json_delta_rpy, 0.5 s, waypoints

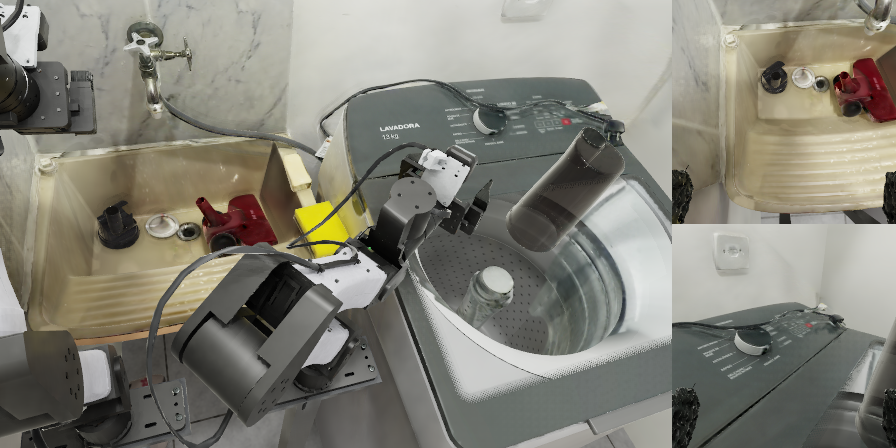R 175 -411 432, 55 -83 9, -83 -55 3, 93. L 249 144 530, 58 -5 -81, -8 -100 0, 94. Camera -249 1 921, 57 -29 -77, -29 -95 14

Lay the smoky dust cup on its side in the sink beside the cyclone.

{"right": {"position": {"x": -101.6, "y": -60.7, "z": 37.3}, "rotation": {"roll": 5.2, "pitch": -5.9, "yaw": -16.9}, "grip": 1.00}, "left": {"position": {"x": 0.0, "y": -0.2, "z": -0.2}, "rotation": {"roll": 0.0, "pitch": 0.1, "yaw": 0.1}}}
